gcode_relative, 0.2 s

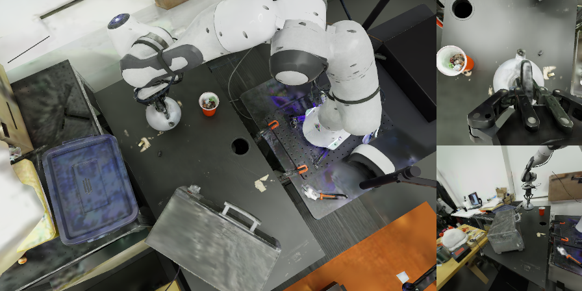R 507 -350 190, 0 34 -94, 100 8 3, 21. Camera 537 122 1187, -13 -23 -97, -87 50 0

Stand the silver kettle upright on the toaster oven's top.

G91 G1 X-0.2 Y-0.2 Z-1.0 A0.0 B-0.2 C0.3 S0.3
